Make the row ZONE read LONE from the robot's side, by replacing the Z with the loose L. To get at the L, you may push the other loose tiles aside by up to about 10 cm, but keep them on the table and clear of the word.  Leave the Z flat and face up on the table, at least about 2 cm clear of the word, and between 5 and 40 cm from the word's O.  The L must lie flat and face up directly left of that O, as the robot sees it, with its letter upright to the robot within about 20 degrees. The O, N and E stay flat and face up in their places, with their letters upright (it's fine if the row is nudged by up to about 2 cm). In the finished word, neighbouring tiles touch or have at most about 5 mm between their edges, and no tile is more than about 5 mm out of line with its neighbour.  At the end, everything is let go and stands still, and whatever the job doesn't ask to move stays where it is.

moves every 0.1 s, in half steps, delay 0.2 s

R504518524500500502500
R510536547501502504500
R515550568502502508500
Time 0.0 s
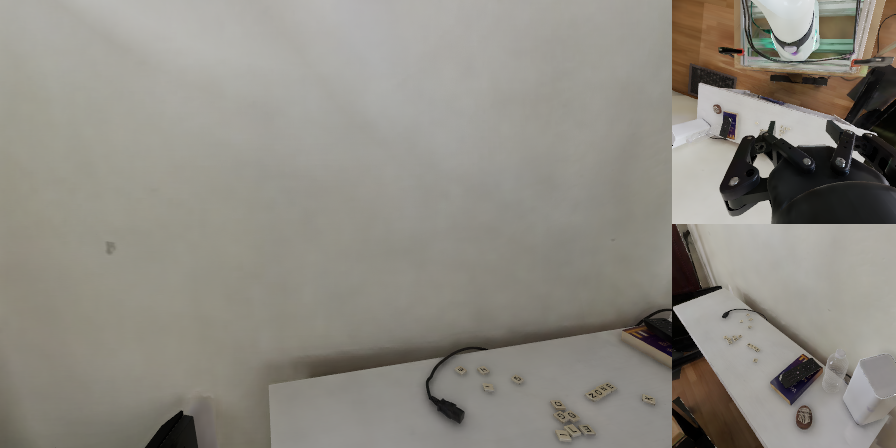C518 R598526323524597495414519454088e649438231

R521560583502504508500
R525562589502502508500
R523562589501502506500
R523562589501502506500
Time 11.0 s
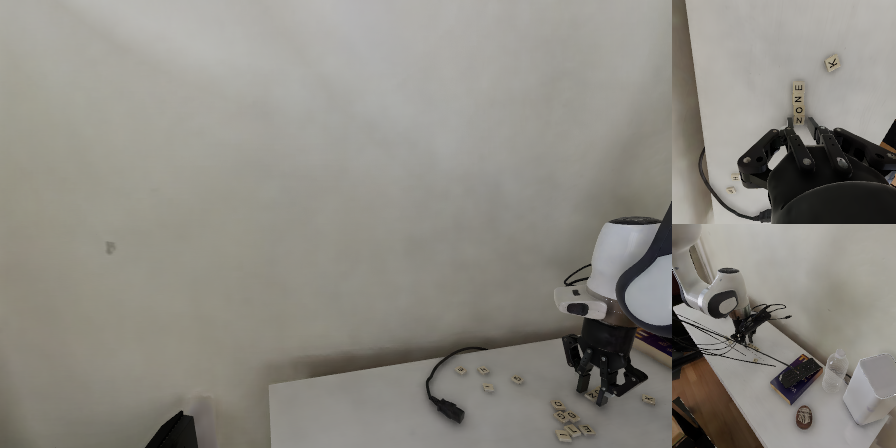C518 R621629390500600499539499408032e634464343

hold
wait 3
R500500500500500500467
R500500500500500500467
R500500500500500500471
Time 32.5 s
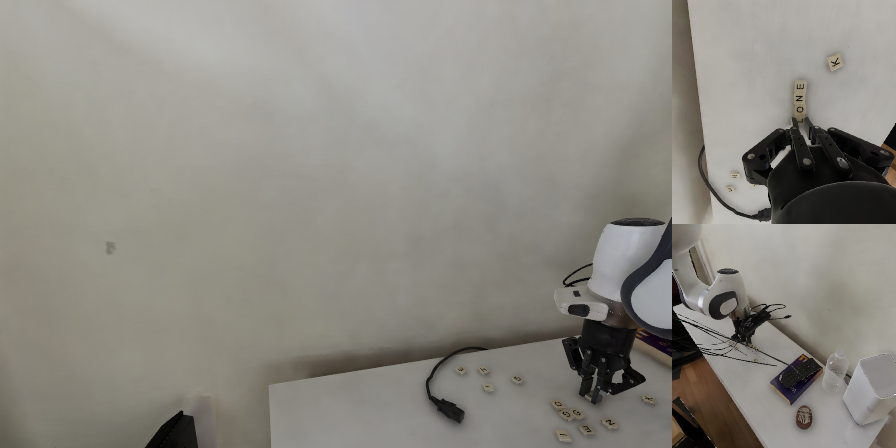C518 R620629390500600500540500408021e635465343

R500498498
R501498498
hold
hold
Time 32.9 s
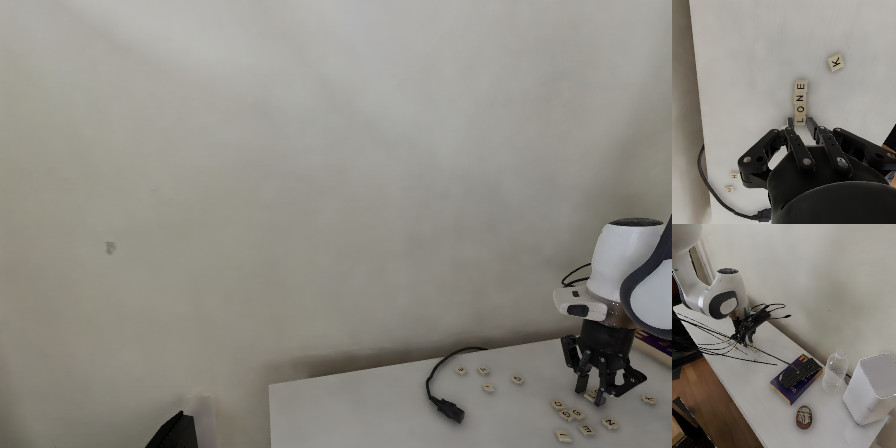C518 R620629390500600500541500409031e635465343

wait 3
R500480498
R500462498
R488418493
R475376484
R454350466
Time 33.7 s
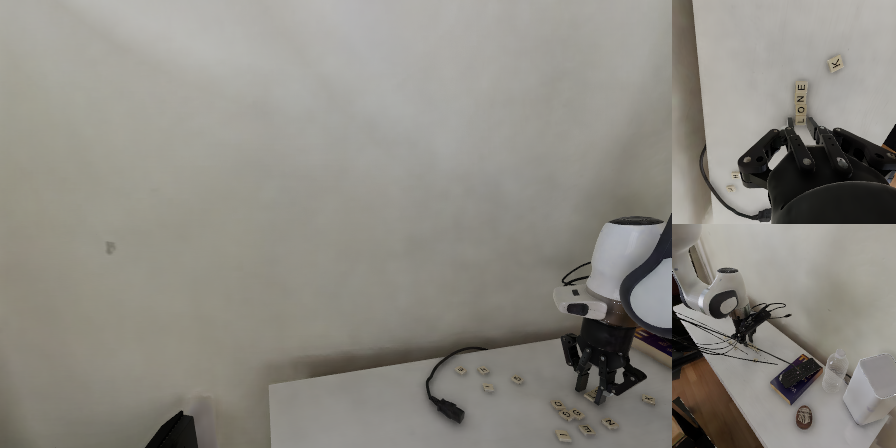C518 R620627391501600501541501409031e634462340

R440338451
R459378451
R478422456
R501462463
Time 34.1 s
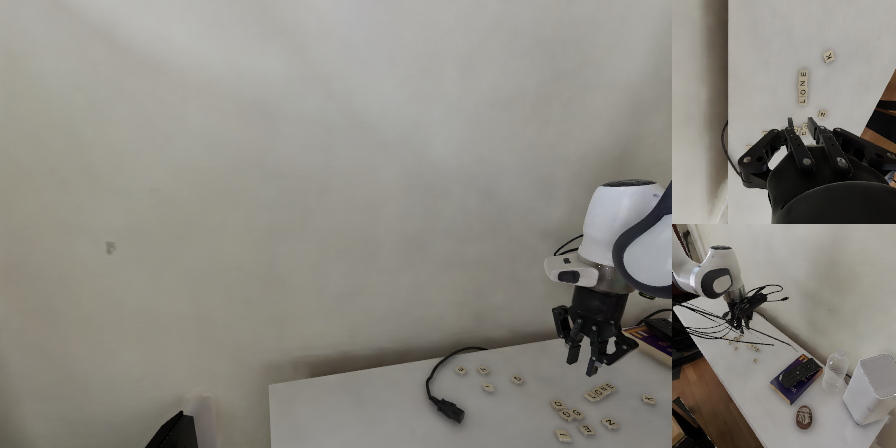C518 R612611391500600501541501409031e634452333

R510486473
R507496480495502503500
R504494484
R501494489
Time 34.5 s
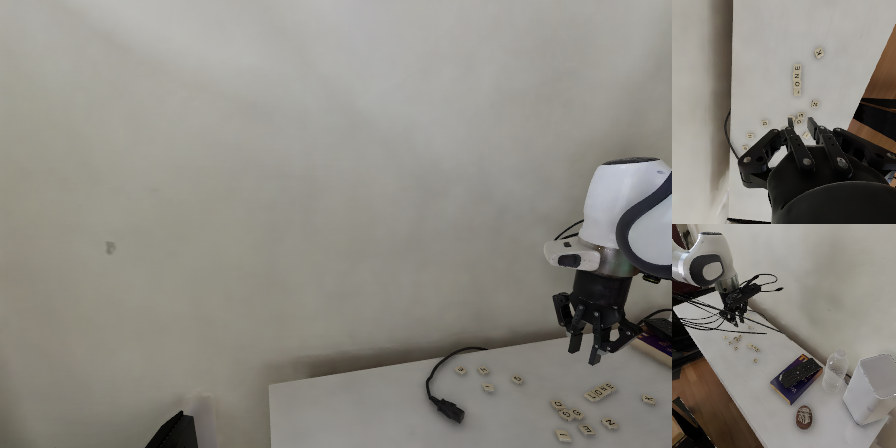C518 R611604387501600501541500409031e634446327

R500492494
R501492496
R500494498
hold
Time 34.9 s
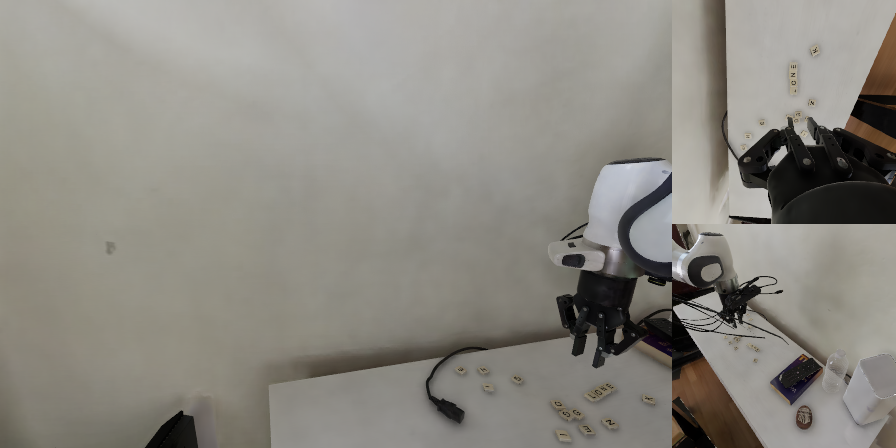C518 R611604386500600499540500408031e635445326

hold
hold
hold
hold
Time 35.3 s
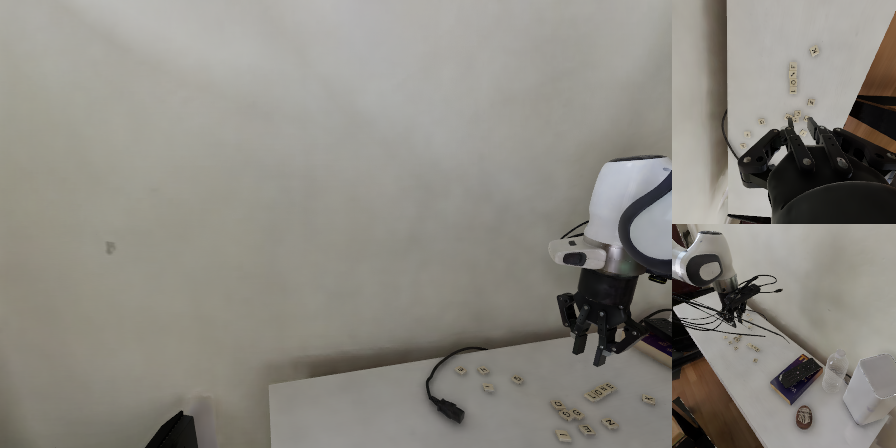C518 R611603385500600499541500409031e635445326

hold
hold
hold
hold
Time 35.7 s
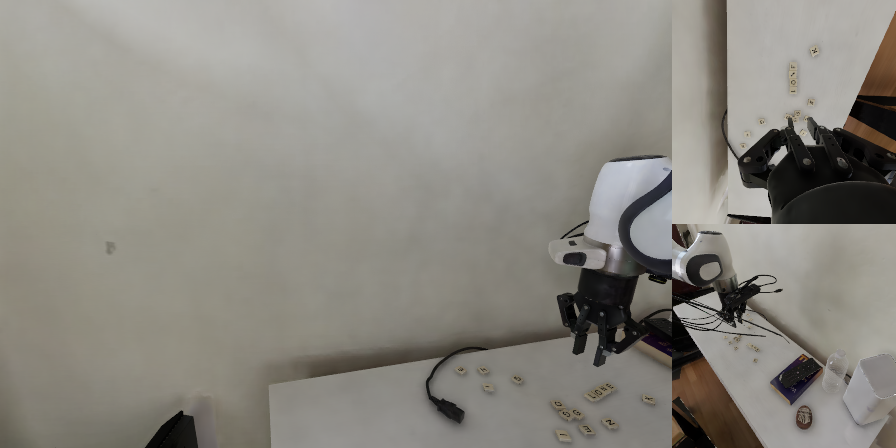C518 R611603385500600499541500409031e635445326

hold
hold
hold
hold
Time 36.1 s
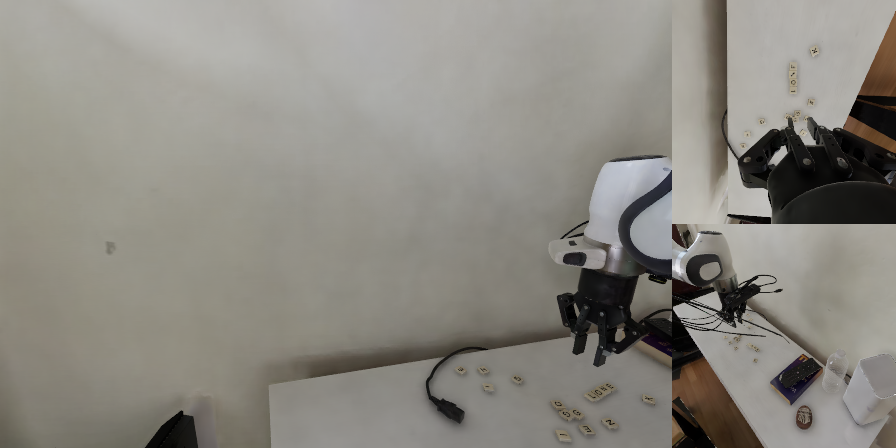C518 R611603385500600499541500409031e635445326

hold
hold
hold
hold
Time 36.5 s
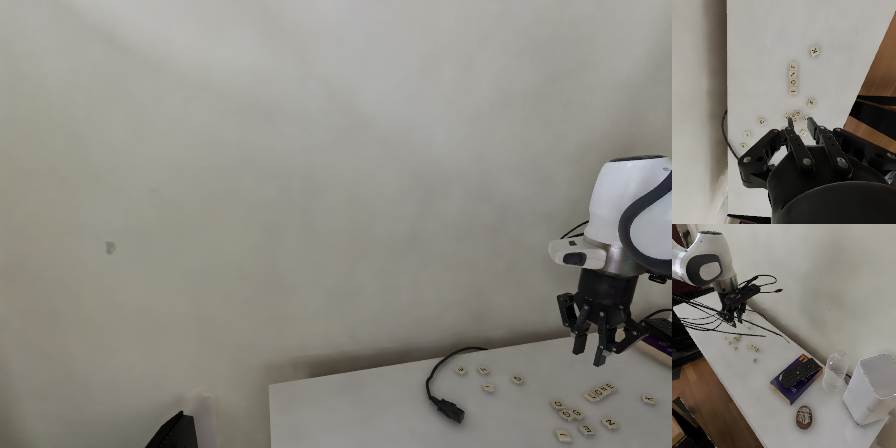C518 R611603385500600499541500409031e635445326

done
